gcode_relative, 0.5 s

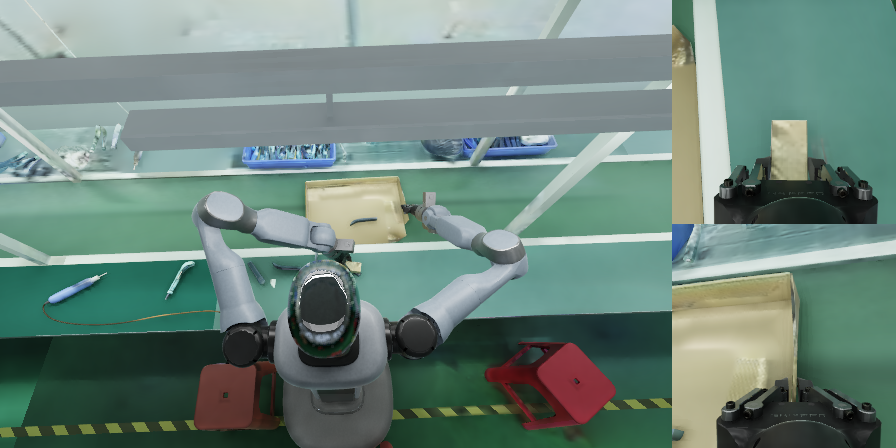R 641 -335 15, 62 24 -74, 11 -97 -22, 10. L 337 -73 58, 0 -33 -94, -98 17 -6, 40. Camera -116 -27 1304, 46 0 -89, -3 -100 -2

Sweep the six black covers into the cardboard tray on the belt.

T1 G91 G1 X0.0 Y0.0 Z0.0 A0.0 B0.0 C0.0 S0.0
T2 G91 G1 X-48.7 Y24.9 Z-0.5 A0.1 B-0.1 C-3.2 S0.0
